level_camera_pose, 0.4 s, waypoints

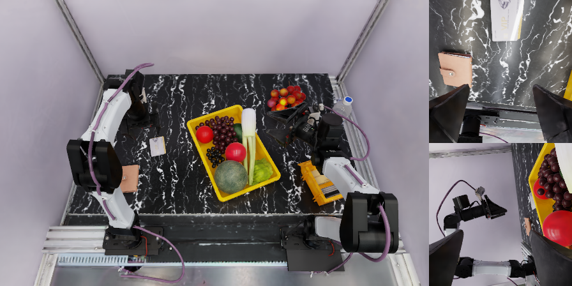R 184 734 506, -69 17 70, 12 98 -13, 83. L -261 805 511, -2 99 16, 98 -2 22, 81. Camera 963, -1 86 50, 100 1 0
R546683377431517570512598487083 L435701378498599516598498522081

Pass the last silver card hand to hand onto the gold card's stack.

R550683375431514571509599489084 L435702378498599516598499522082
